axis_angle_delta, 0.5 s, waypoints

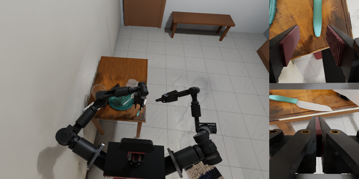R 520 -188 121, 11 66 -74, 99 -17 -1, 0. L 432 -4 96, -9 3 -100, -36 -93 0, 41. Camera -161 13 1338, 55 2 -84, 7 -100 2

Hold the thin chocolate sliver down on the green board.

done
